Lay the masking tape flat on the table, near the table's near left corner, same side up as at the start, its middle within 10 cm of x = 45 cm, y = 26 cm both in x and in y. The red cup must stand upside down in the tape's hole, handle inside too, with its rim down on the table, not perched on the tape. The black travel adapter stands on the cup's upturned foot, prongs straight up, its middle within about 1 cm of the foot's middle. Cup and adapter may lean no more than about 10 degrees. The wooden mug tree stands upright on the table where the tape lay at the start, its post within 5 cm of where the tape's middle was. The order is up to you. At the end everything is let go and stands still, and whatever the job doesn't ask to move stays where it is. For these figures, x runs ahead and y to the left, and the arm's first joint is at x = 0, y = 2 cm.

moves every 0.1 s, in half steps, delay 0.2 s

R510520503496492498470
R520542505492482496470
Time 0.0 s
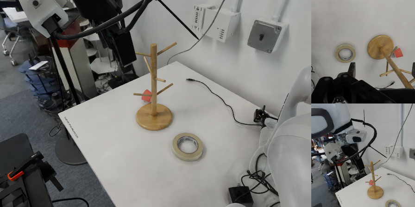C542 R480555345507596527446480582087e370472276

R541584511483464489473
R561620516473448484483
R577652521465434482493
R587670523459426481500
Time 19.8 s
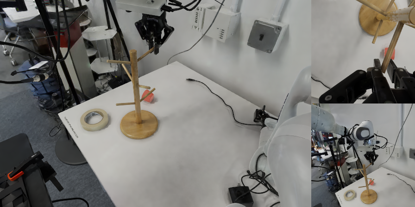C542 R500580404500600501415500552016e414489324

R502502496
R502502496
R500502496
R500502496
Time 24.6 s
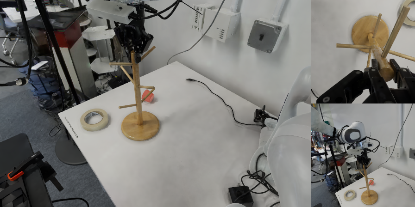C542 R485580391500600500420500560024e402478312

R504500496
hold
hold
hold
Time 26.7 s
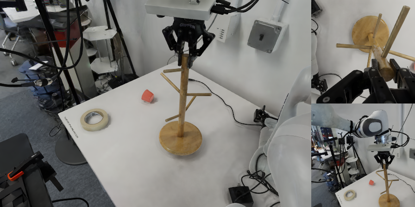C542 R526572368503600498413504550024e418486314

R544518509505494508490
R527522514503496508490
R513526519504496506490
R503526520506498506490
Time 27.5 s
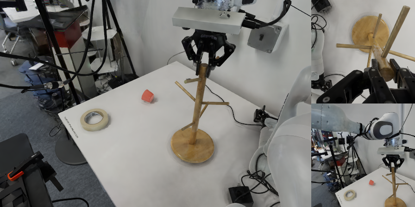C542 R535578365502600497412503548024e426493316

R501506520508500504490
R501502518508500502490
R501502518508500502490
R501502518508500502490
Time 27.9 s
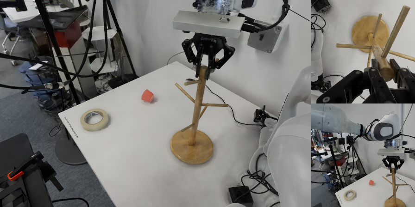C542 R535580366501600497412503547024e427494317

R501502514506500502490
R503502510
R506502506
R506500502
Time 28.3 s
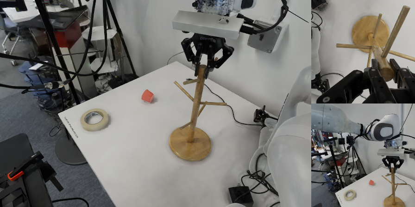C542 R534580368500600500412500548024e427494317

hold
hold
hold
hold
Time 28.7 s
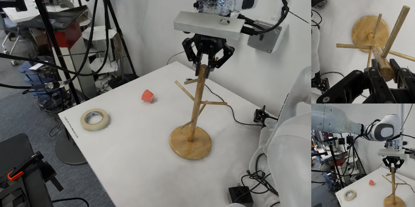C542 R535580368501600500412500548024e428494317

R496500500
R496500500
R496500500
R496500500
R496500500
R496500500500500502537
R496500500500500502537
R496500500500500502536
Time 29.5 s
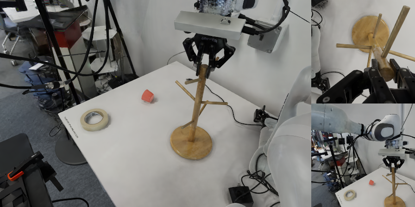C542 R535580368501600500412500548024e428494317

R496502498500500502527
R496506498500500502518
R496508498500500502509
R498508498
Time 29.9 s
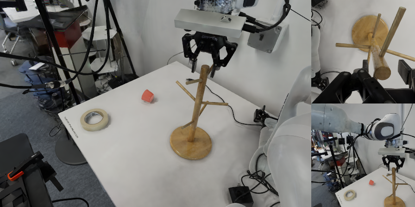C542 R535579368500600500412500548060e428495317

R498506498
R500506498
hold
hold
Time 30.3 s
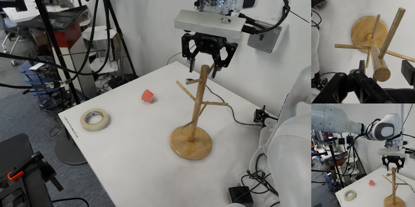C542 R535580368500600500412500548060e428495317

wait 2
R500476502
R500452502
R498424502500498498520
R496404504500498500520
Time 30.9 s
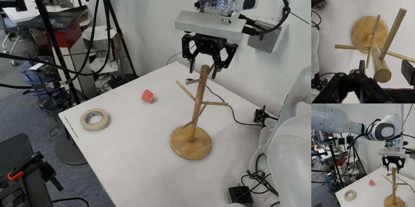C542 R535579368499600500412499548060e428495317

R481418523504488502517
R469442544506476504508
R453488583512456507500
R443524615516440507500
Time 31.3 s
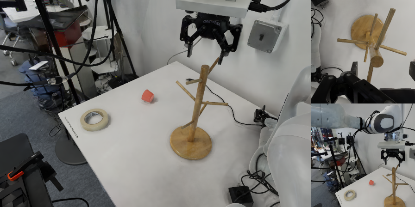C542 R534568371499600502410498543081e427494317

R441560637520426507500
R447584645520418505500
R461608646522416501500
R471622644522414497500
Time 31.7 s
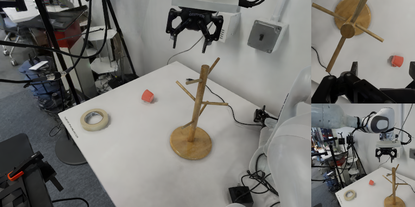C542 R522575392490599510401490503081e428497321

R481632639524414496500
R486638633524414494500
R490646624526416494500
R491654616526418494500
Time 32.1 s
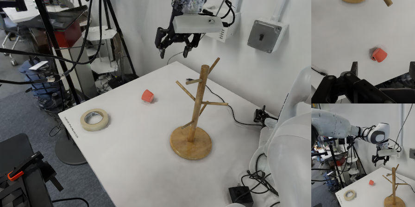C542 R515594411484597516409492459081e433507327

R488662599528424494500
R485670585530428494500
R476666557530442496500
R470658532530452498500
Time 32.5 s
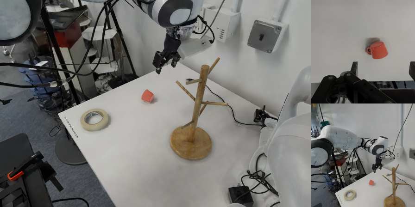C542 R510616424478595520430499429081e438520332

R467630510526470502500
R462604496522482503500
R466570494514492503500
R470546496510496501500
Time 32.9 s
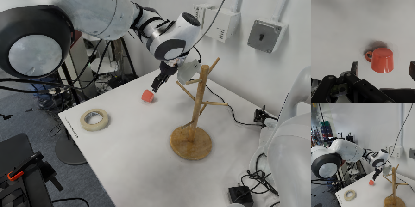C542 R505639427472592527445508417081e442530333

R482522501
R488508501
R494500502
hold
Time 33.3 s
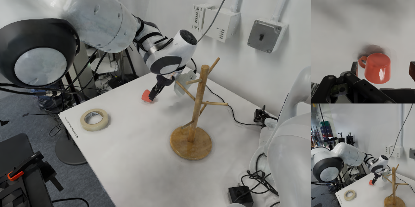C542 R501645426470590530447510416081e444532331

hold
hold
R498498496
R496496496
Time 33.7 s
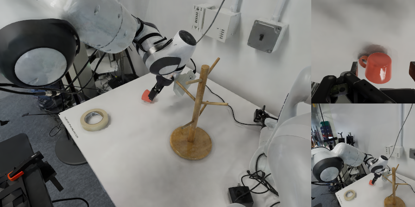C542 R501645427470590531447511416081e444532331

R496494496
R498494496
R498496498
hold
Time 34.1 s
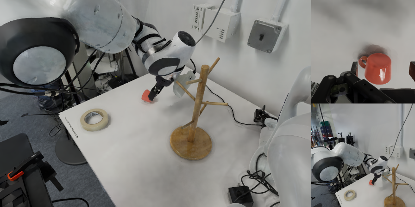C542 R501645426471590531447511416081e444531331

hold
hold
hold
hold
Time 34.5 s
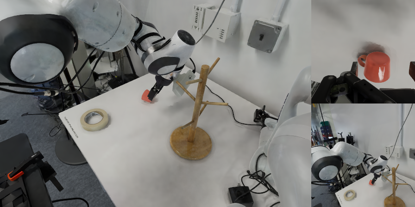C542 R501645426471590531447511416081e444531331

hold
R495516510500502502500
R489532517
R485550523
R482564529
R484566531
R488560531
R498542528
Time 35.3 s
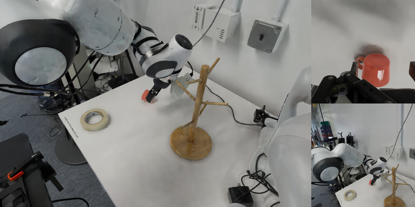C542 R497651427470590530447510416081e444533332

R507526522
R511514519
R513508517
R511508517
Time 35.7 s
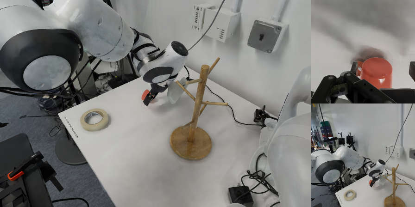C542 R496655429470590531447511416081e444536334

R509510515
R505510512498502500460
R505508510498502500460
R504504504498502500460
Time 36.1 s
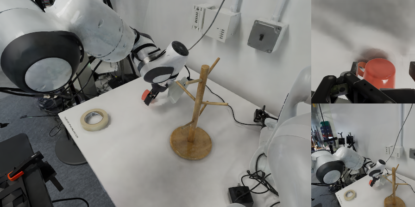C542 R496655430470590531446511416077e444538334

R504500500498500500460
R502498494498500500460
R500496492498500500460
R500498492498500500460
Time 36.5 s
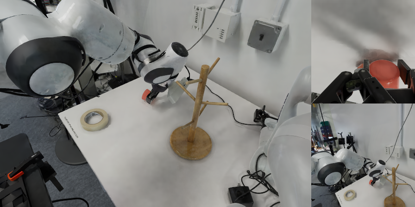C542 R497656432470590532445512417047e443540335

R498498494498498500460
R496498494498498500460
R496498496
R498498496
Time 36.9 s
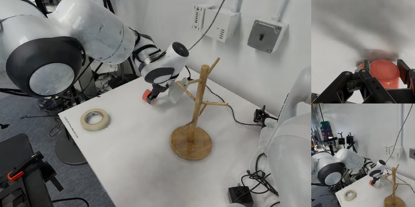C542 R497656431470590532445511417047e443540335

R498498496
R498498496
R498498496
R498498496
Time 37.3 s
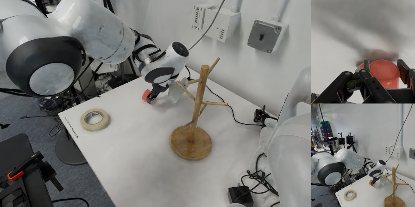C542 R497656431470590531446511417047e443540335

R498498498
R498498498
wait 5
R498476500
R496454500498502500490
R486444507484504493490
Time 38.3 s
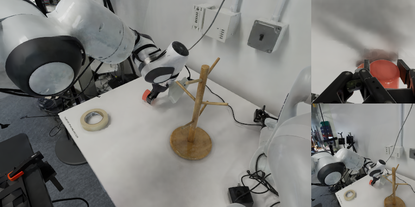C542 R497656431470590531446511417047e443538335

R475442514471508486490
R446450523452512473490
R420458533440516464490
R392466531433520456490
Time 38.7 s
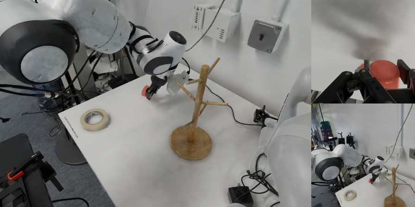C542 R495648431476595521443504418047e437533339

R376468526433522452490
R365472510433524446490
R360476493435524444490
R355480473440522440490
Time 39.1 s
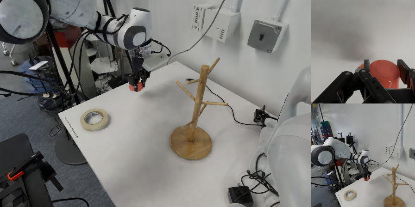C542 R475641436502598482432488427047e417526353

R352484461442522438490
R361488443446518441490
R374492436447514443490
R402502436455508451490
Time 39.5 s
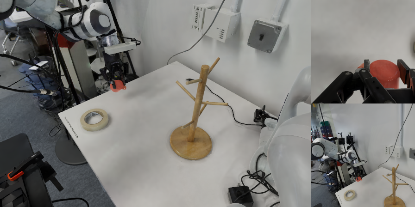C542 R454636430524585454422488439047e400526361

R428512439462506460490
R432514462472502470490
R445514477479498477490
R462514496487496487490
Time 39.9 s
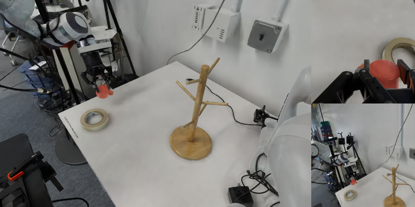C542 R443634418537566435416494446047e388528365

R478516505494496494490
R489520509
R493522512
R493524512
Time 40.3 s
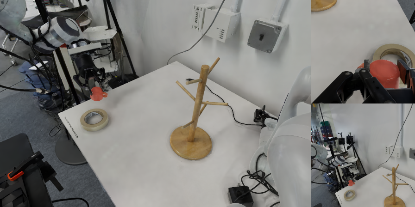C542 R440633416541560431415497447047e383529366

R489526513
R487524513
R489520515
R493512514
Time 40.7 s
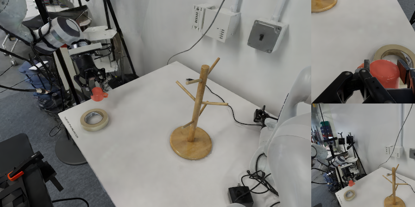C542 R439635416542560431416497446047e383530366

R499506510
R502500506
R504496502
R502496498
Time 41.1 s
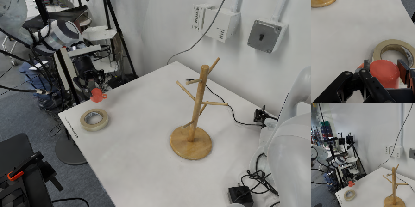C542 R438637417542560432417497445047e383532366

R502498496
R502498494
R502498494
R500498494
R498498496
